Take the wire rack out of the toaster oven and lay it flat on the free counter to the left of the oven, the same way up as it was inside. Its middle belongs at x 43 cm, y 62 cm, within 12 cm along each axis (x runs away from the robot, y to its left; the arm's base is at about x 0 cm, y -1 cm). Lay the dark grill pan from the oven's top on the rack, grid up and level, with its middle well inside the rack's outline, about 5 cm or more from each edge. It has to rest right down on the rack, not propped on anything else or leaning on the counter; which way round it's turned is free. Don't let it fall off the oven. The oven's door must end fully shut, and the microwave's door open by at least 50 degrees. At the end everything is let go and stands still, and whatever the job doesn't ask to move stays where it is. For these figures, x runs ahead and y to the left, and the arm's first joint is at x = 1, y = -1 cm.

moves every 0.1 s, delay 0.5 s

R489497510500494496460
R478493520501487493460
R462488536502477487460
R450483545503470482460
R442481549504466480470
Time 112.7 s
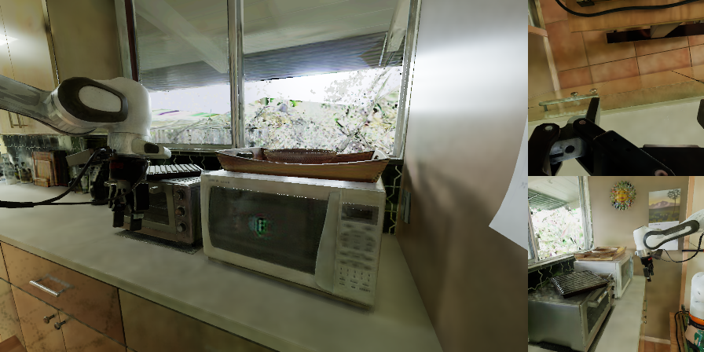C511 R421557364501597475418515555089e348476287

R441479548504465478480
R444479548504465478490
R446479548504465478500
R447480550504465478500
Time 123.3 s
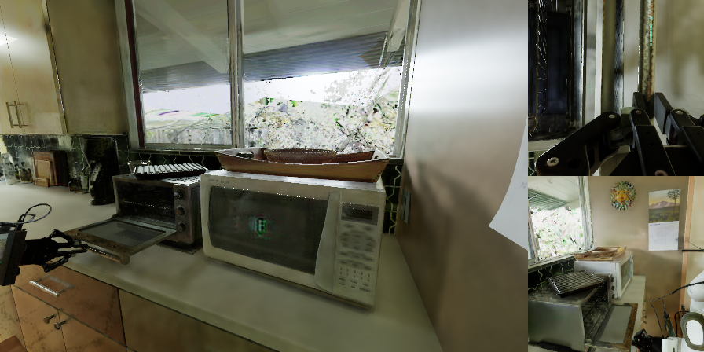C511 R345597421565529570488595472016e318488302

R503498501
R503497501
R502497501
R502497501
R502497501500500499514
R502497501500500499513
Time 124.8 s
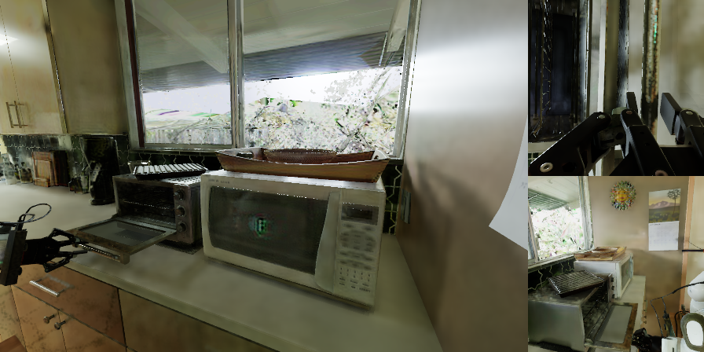C511 R346597422566527571490596473029e317488301

R490501489
R482500479497500502500
R477494471496500503500
R477489465495501504500
R487470472492501509500
R497456480489500514500
R509450489488502519500e578478457
R515449494489503523500e572489451
R519452503495506530513e557498451
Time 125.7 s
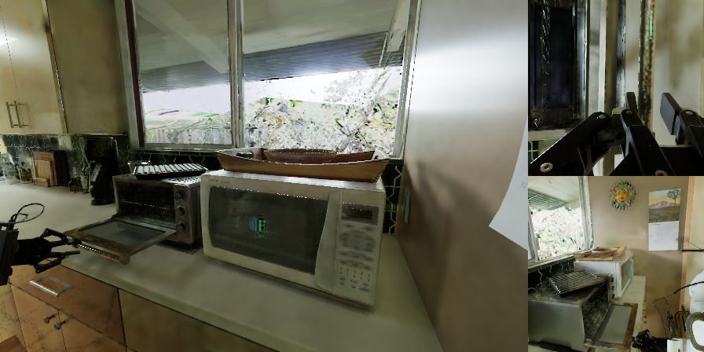C511 R341595418563529572488595472029e321486298

R522452510502508535514e542505453
R527458516509512536511
R531468518513515534500
R533478518515518533500
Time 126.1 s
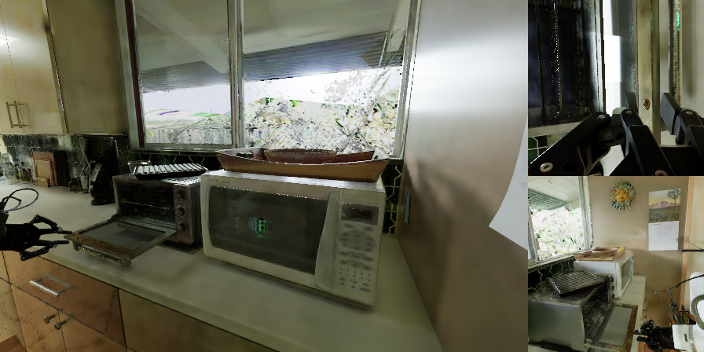C511 R339583416560539570479592467029e337479291

R533483519516520533500
R534484521516521533500
R534484522516521533500
R534484523516521533500
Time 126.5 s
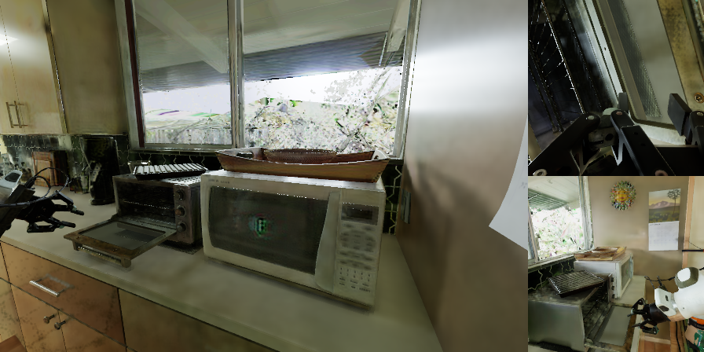C511 R346570421550557565447580472043e350477283

R533483525516521533500
R532483527516521533500
R531484529515520533500
R528490532513518530500e502488536
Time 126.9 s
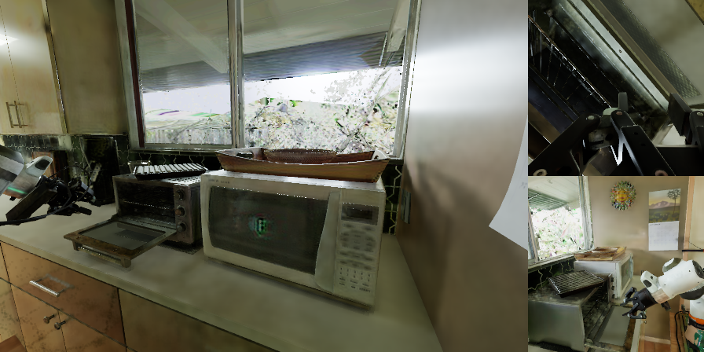C511 R355563428542562566420560494043e350478282

R526495534511516526500
R521504537507511519500
R518511540504508513500
R512516539502504508500
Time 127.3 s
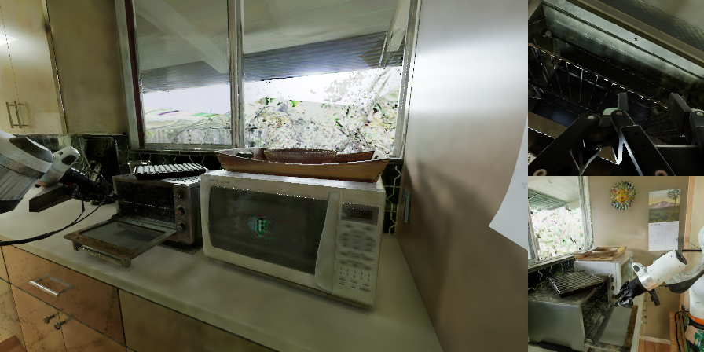C511 R366557435535563569407531519043e348477285

R507517537501502505500
R502513527500501504500
R499507519500501503500
R496503512
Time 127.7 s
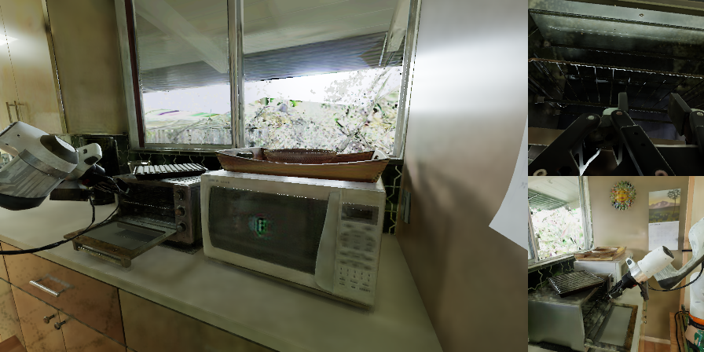C511 R375555443530563571406506534043e347474294

R495501508
R496500506
R496500505
R497500504
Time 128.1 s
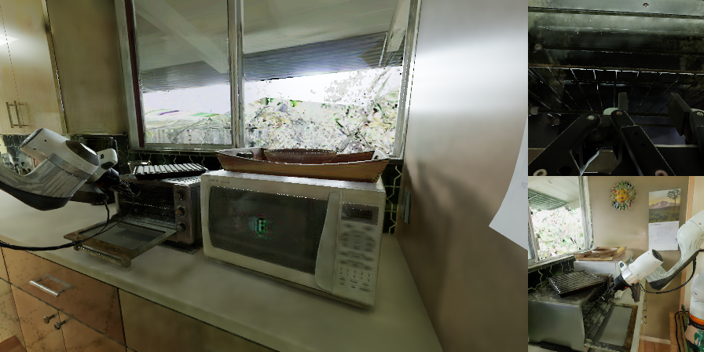C511 R378559450529564571407502537043e346473307

R499501503
hold
hold
hold
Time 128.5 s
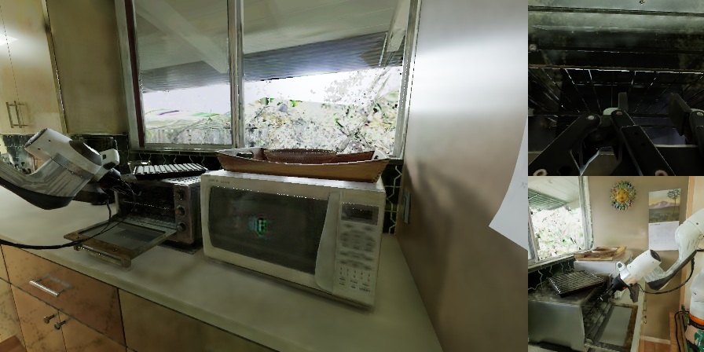C511 R378559452528564571407501537043e346472309

hold
hold
hold
R501504506
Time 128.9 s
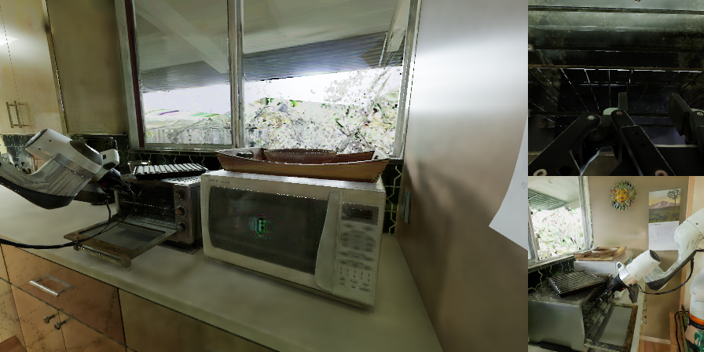C511 R377560453529564571407500537043e346472310

R503509512
R506513518
R508515522
R508515522
R507514521
R506514519
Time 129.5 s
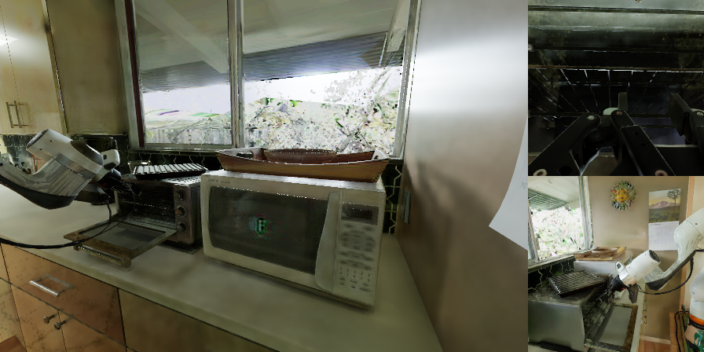C511 R377560454529564571407500537043e345472312

R506513518
R507512517
R508511517
R507505512
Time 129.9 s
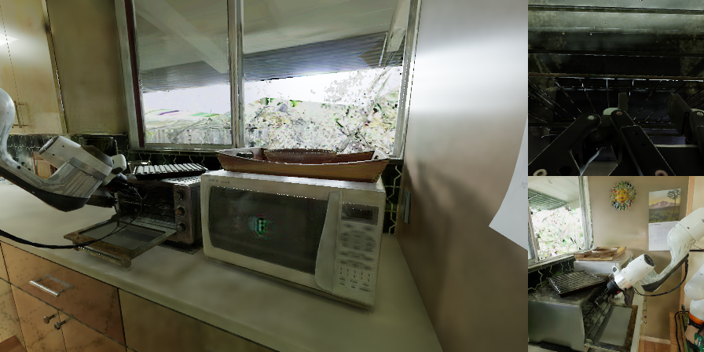C511 R379565459529565571407500537043e342474322

R505501508
R503497504502501498500
R502496503502501498500
R501499498502501498500
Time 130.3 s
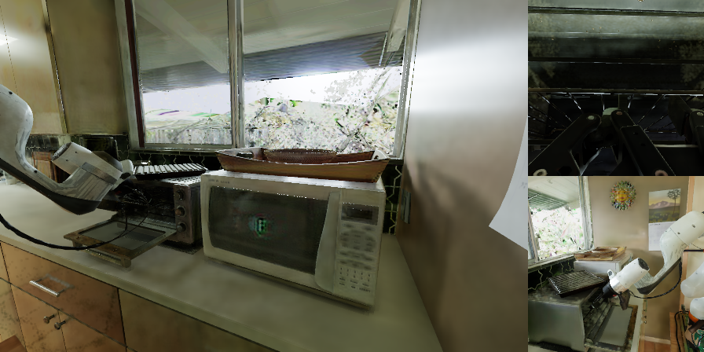C511 R381570464527566571407499536043e340476331

R500503493502501498500
R498506487500501498500
R497509482498502499500
R496509478493502501500
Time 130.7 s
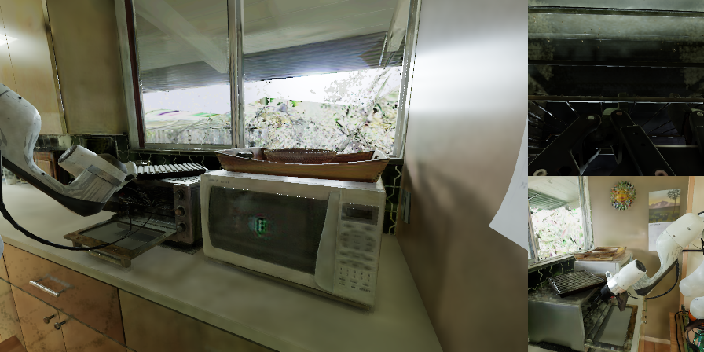C511 R381572466526566571407499535043e339477335

R494506477490502503500
R495509479490501504500
R493515480488499506500
R495524481486498505500
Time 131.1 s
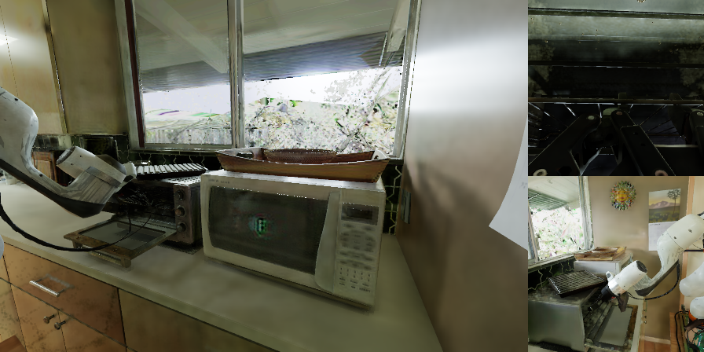C511 R380573465526565571406499535043e338478334

R495524479484498505500
R494525480485498504500
R491524475483498505500
R489523469480498505500
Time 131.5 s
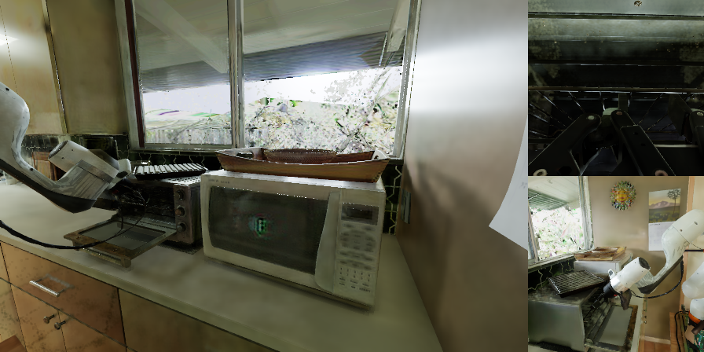C511 R379569461528567569407499538043e345474326

R488521464477498506500
R486520461476498507500
R486517460476497507500
R487513461476497507500
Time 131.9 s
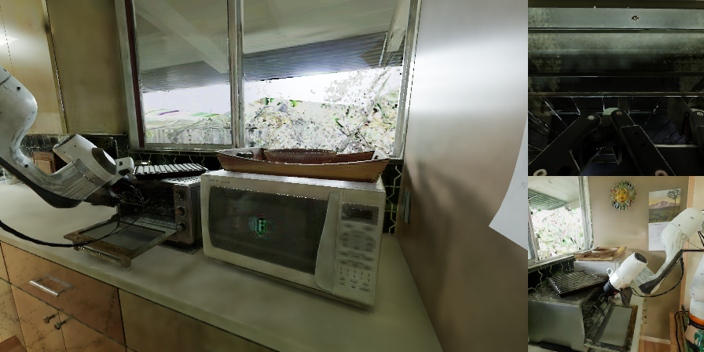C511 R378570459523575562407497538043e357470322

R487508462476497507500
R487505463476497508500
R487503466478497508500
R487502469480496508500
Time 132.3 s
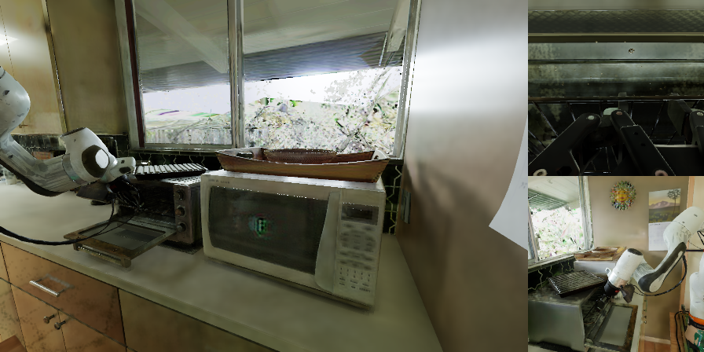C511 R376573453518586549408497539043e362469318

R489504475485496506500
R491507481489496504500
R493509484492497503460
R493510486493497503460
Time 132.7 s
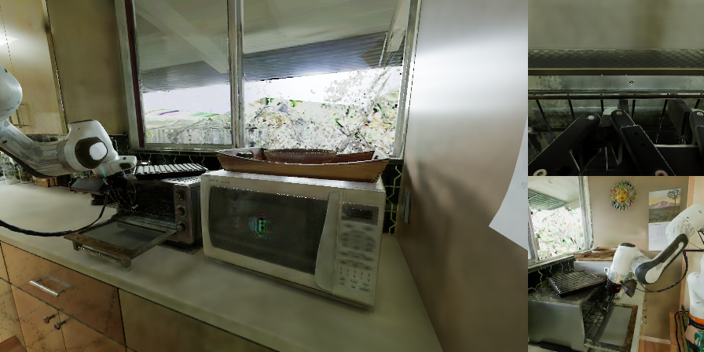C511 R373573445513594531408499540043e363469315

R494510486493497503461
R494510487493497503471
R496509488494497502471
R497509491496498502471
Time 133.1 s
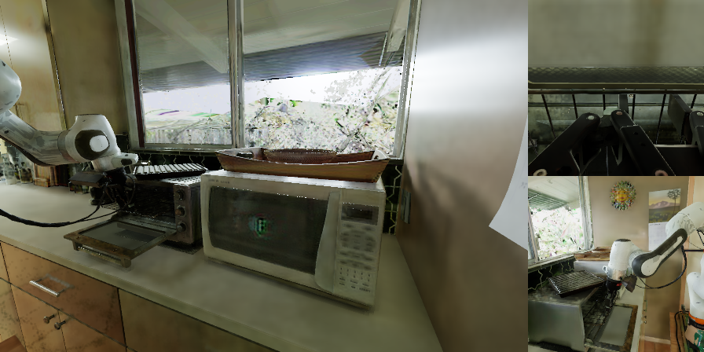C511 R372571441509597522408500539041e363469314

R498508494497499501490
R498507496
R498507496
R498507497
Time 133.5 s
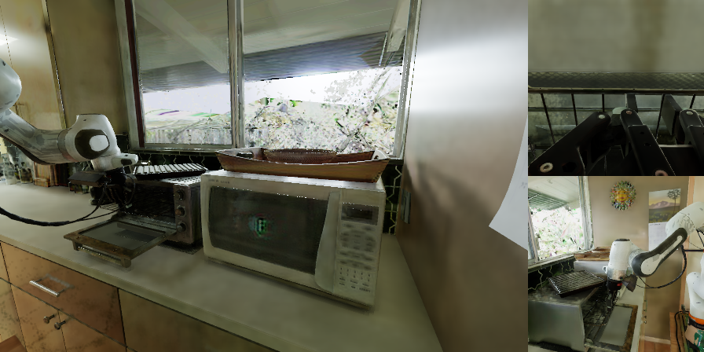C511 R371572440508598520407500538029e364469314

R492507483
R486507469
R484507463
R482507456
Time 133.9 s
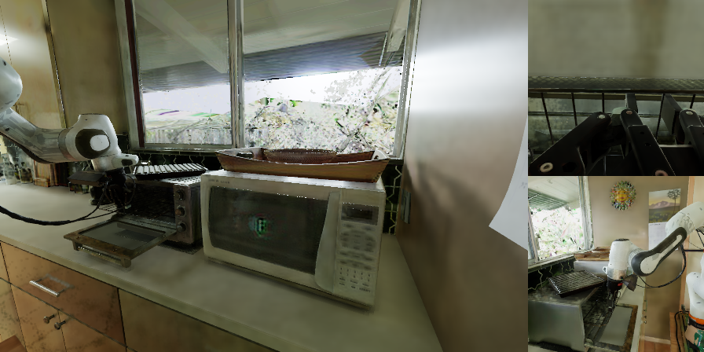C511 R371572439506598518407499537029e364469314

R500500500
R500500500500500500490
R502500506
R502500506
R502500506
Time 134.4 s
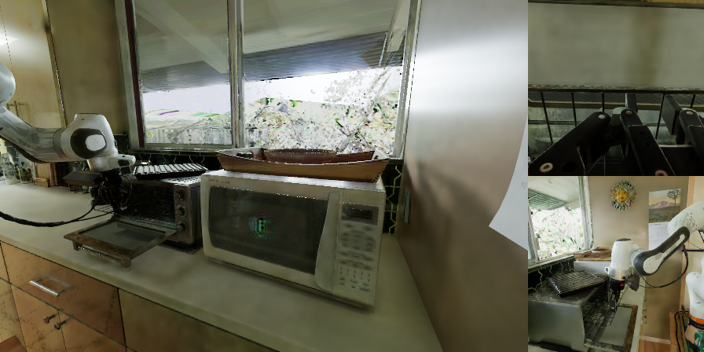C511 R369572435506599516407499536029e363469312

R502499506
R502499506501500500514
R502499506501500500511
R502499506501500500511
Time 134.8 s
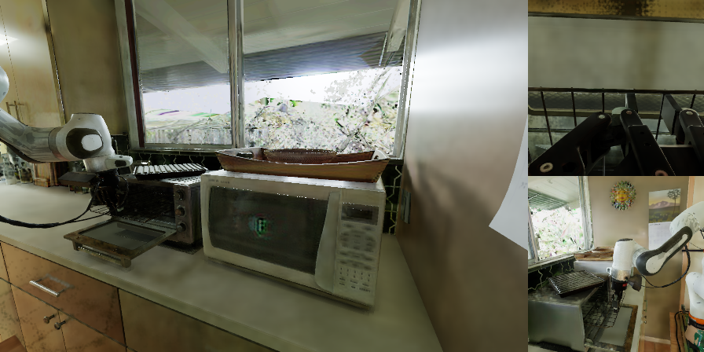C511 R368572432505599515407500536029e363469310

R502498505501500500505
R502495505
R502494503
R502495501
R502497499
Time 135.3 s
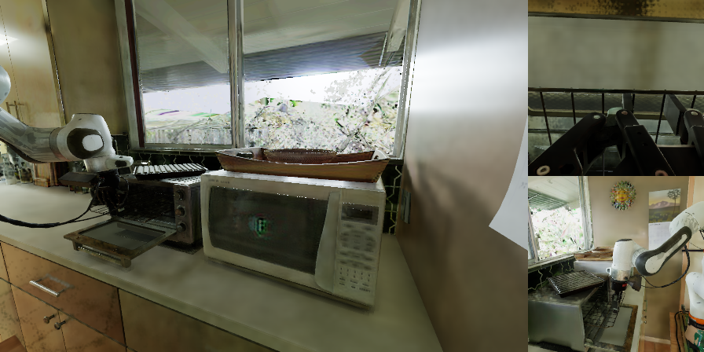C511 R368573433505599514407500536038e363469310

R501498498
R501499498
R501499497
R501503497501501499500
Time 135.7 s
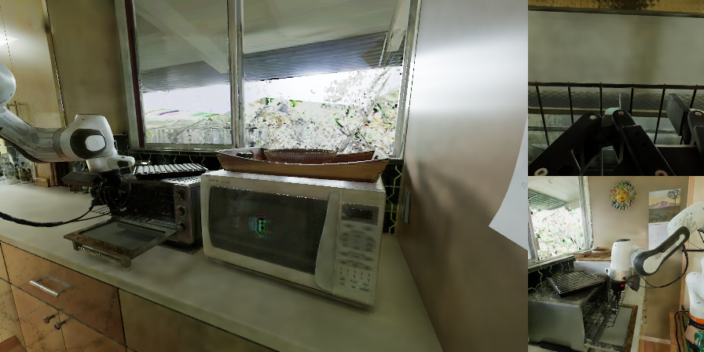C511 R368573434505599514407499536041e364469312

R501506497502501498500
R500509497
R500508497
R500506497
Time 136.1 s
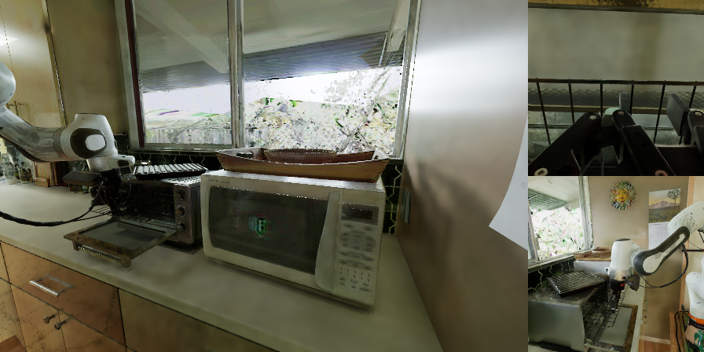C511 R368572435505599515407499536041e364469312

R500504497
R500503497
R500503497
R501502497
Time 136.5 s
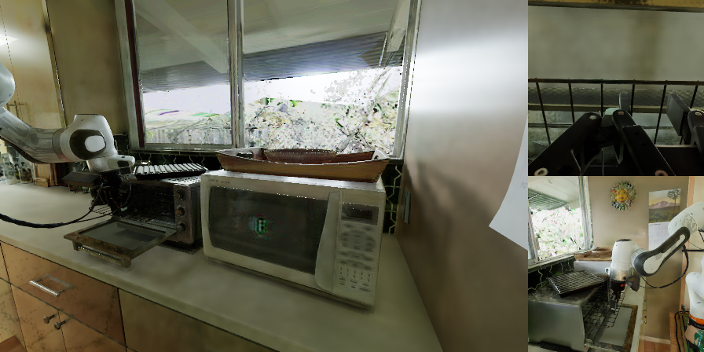C511 R369573435505598517407499536041e364469312

R501501498
hold
hold
hold
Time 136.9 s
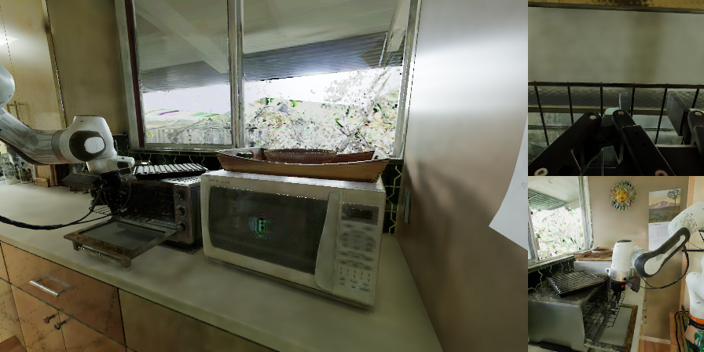C511 R368574435505598517407499536041e363469312

hold
hold
R500501500500500500460
R500501500500500500460
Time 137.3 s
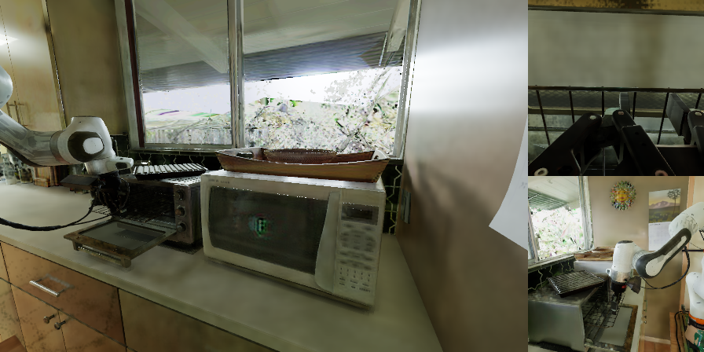C511 R369574434507598517407500537041e363469311

R500501500500500500463
R500500500500500500471
R500500500500500500471
R500500500500500500471
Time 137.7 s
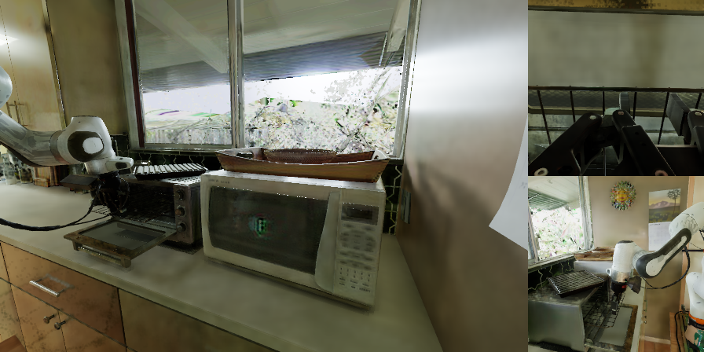C511 R369574434507598517407500537039e363469311

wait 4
R497500493
R494500487
R490500477
R486500469
R482500462
R480500457
R477499452
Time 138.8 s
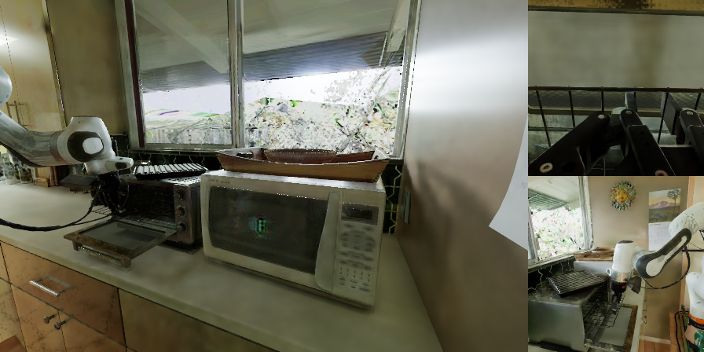C511 R369574434507598517407500537030e363469310

R476498448
R479497455
R479496454
R478495454
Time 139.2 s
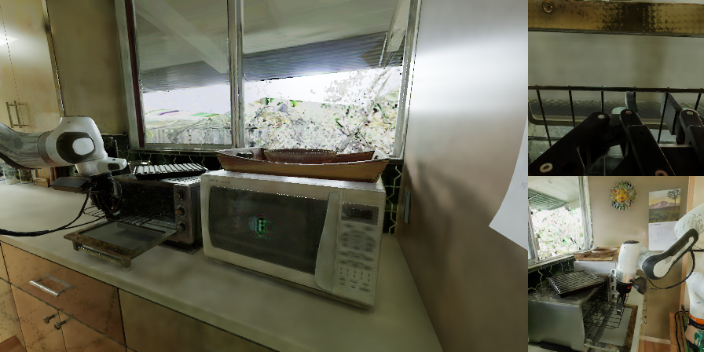C511 R367575427508598517407501537030e361470304

R479495458500500503490
R480494460500500503490
R482494464500500503490
R483494468500500503490
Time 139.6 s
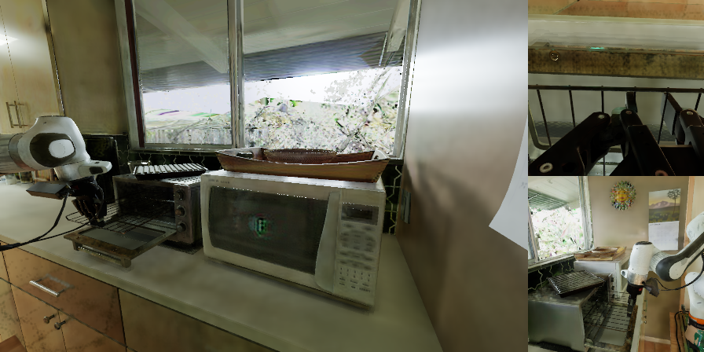C511 R362576415509598518407502537030e360473292

R484494472500500503490
R485494476499500503490
R486494480499500503490
R486494483499500503490
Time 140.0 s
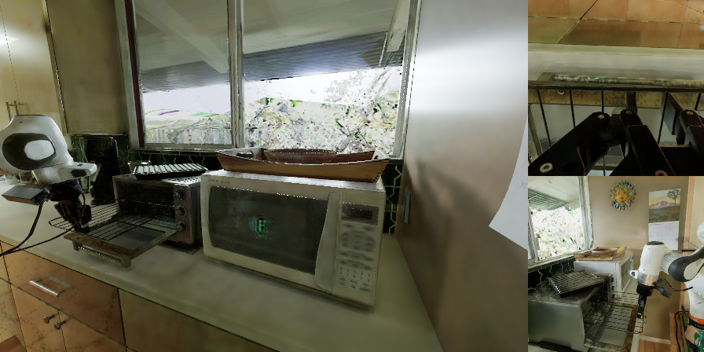C511 R358576405509598518407502537030e360477280

R485495485499500503490e501512482
R485495485499499503490e501512483
R485495485499499503490
R487494487499499503490
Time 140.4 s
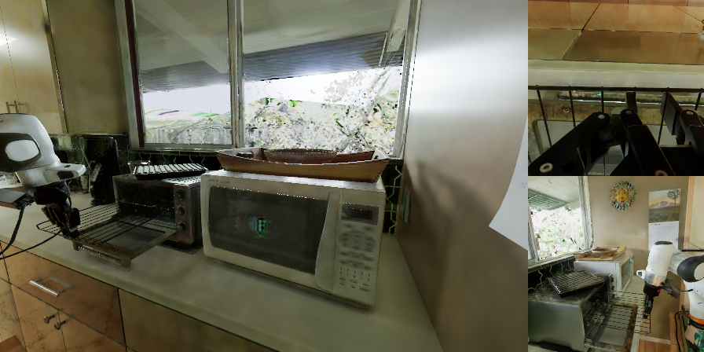C511 R356576398509598518407502537030e361481272

R488494490499499503490
R488494493499499504490
R488494494499499504490
R488495495499499504490
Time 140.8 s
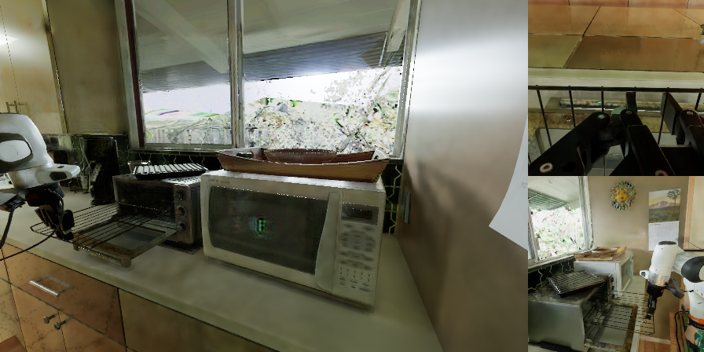C511 R355576395509598518407502538030e361484268

R488495495499499504490
R490495496499499503490
R493495498
R497496500
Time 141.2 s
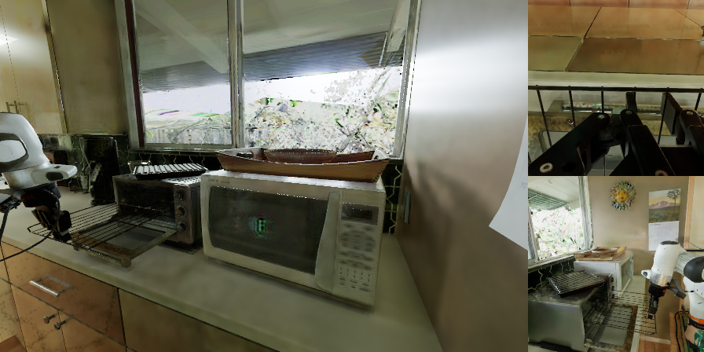C511 R355576393510598518407502538030e361485265

R499497501
R500498502
R500498502
hold
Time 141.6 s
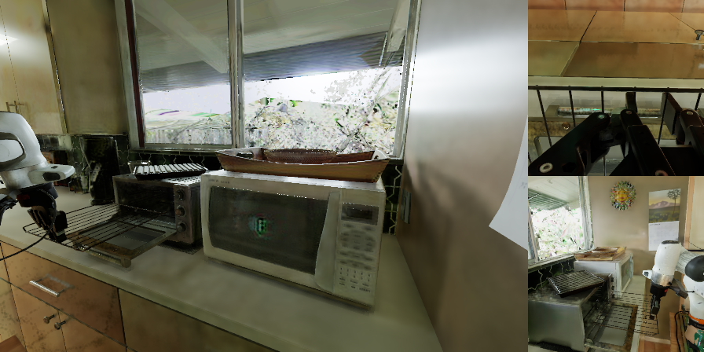C511 R352575392507598518407500538030e361486264

hold
hold
hold
hold
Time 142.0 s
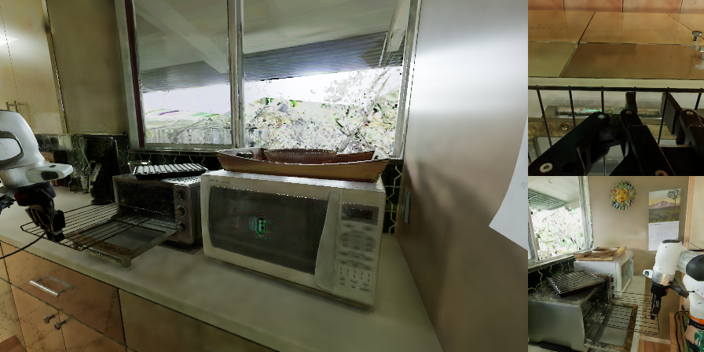C511 R352575392507598518407500538030e362487264

hold
hold
hold
hold
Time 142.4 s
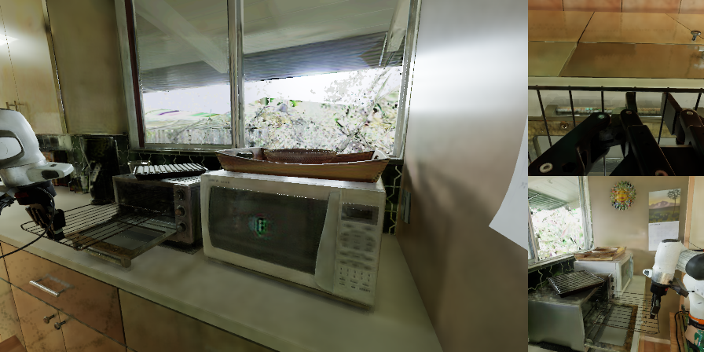C511 R352574392506598518407499538030e362486264

hold
hold
R486501506
R471501512
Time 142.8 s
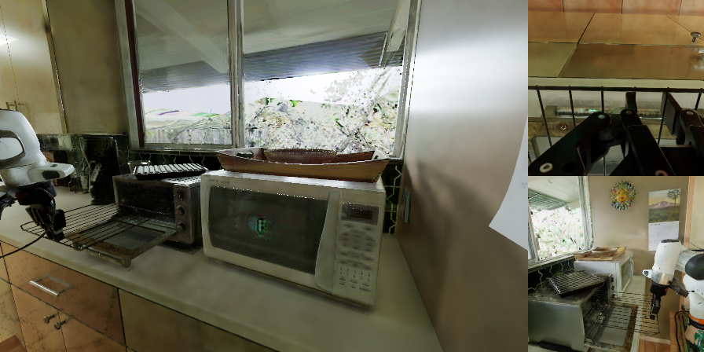C511 R351575392506598517407499537030e362486265

R445502522
R424504531
R410506536
R404508539
R403511541
R404513543498502502490
R408516546497502502490
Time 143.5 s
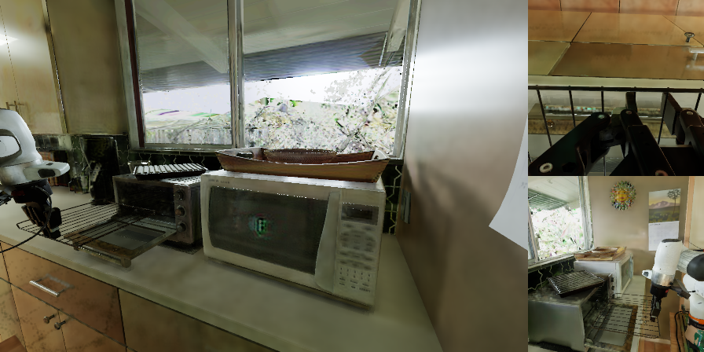C511 R344574395507598517407500536030e361483269

R408517548497502502490
R407519548497502503490
R404521548497502504490
R406523549496502505490
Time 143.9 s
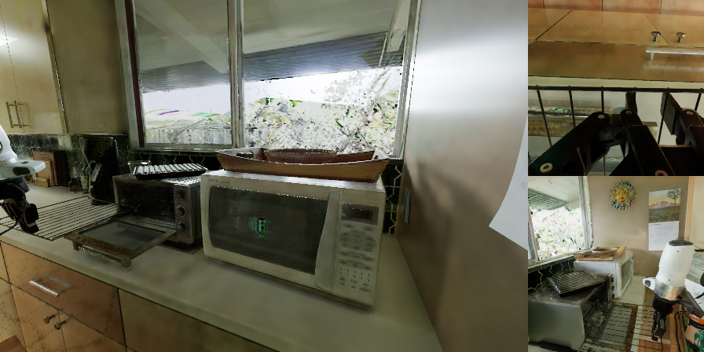C511 R318574404507598518406500535030e357475286

R409525549494502506490
R426530555493502506490
R439534559492502505490
R461540564493502503490
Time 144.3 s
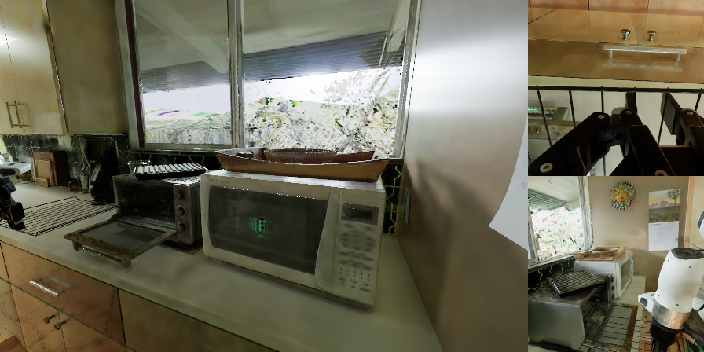C511 R295578416509598517407502536030e353471313

R476542567493502502490
R486538560495501502490
R489532552496500501490
R487528534
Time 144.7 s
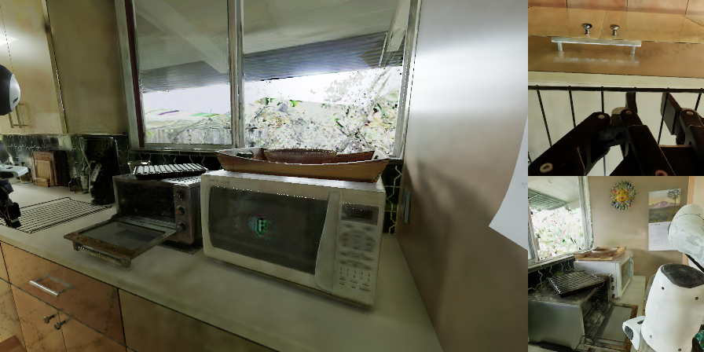C511 R275583432506599516406500535030e357478347

R484526519
R482524506
R482522498
R483514495
